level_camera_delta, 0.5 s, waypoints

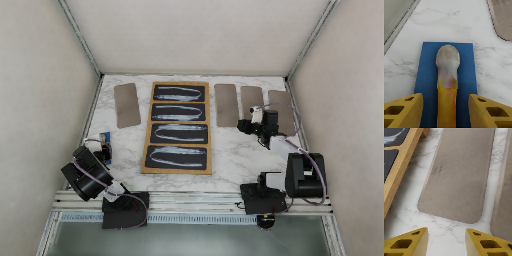R 259 893 537, -43 61 67, 90 36 25, 33. L -434 949 435, -20 54 82, 97 -1 24, 40. Camera 979, 1 87 49, 100 -1 0

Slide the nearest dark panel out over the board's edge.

R427491375441459561499 L528449489487503490499
